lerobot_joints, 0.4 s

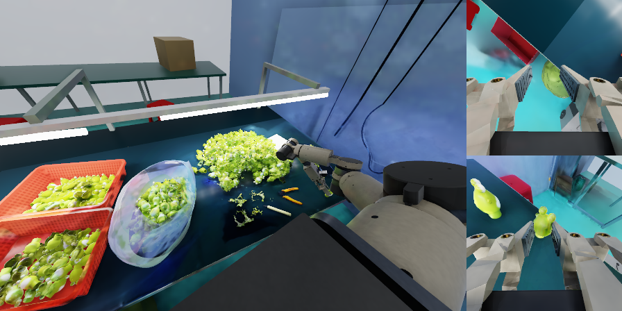R joints 153 -49 16 53 63 -122 -28, 231 -717 39, -73 -31 -61, -52 83 20, 25. L joints -106 -34 75 -108 -45 117 -31, 364 783 168, 12 23 -96, 53 -84 -14, 42. Base. Head -32 43. Camera 114 -30 678, 61 -42 -67, -53 -85 5
{"right_j1.pos": 153.4, "right_j2.pos": -49.4, "right_j3.pos": 16.2, "right_j4.pos": 52.6, "right_j5.pos": 62.9, "right_j6.pos": -122.5, "right_j7.pos": -27.8, "right_grip.pos": 33, "left_j1.pos": -106.4, "left_j2.pos": -34.2, "left_j3.pos": 74.7, "left_j4.pos": -108.0, "left_j5.pos": -45.2, "left_j6.pos": 116.8, "left_j7.pos": -31.1, "left_grip.pos": 56, "forward.pos": 0.0, "left.pos": 0.0, "turn_left.pos": 0.0, "pan.pos": -31.5, "tilt.pos": 42.9}

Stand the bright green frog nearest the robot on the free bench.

{"right_j1.pos": 152.8, "right_j2.pos": -49.8, "right_j3.pos": 17.4, "right_j4.pos": 52.3, "right_j5.pos": 62.1, "right_j6.pos": -122.5, "right_j7.pos": -28.0, "right_grip.pos": 25, "left_j1.pos": -106.4, "left_j2.pos": -34.2, "left_j3.pos": 74.7, "left_j4.pos": -108.0, "left_j5.pos": -45.2, "left_j6.pos": 116.8, "left_j7.pos": -31.1, "left_grip.pos": 57, "forward.pos": 0.0, "left.pos": -0.1, "turn_left.pos": 0.0, "pan.pos": -31.4, "tilt.pos": 43.0}
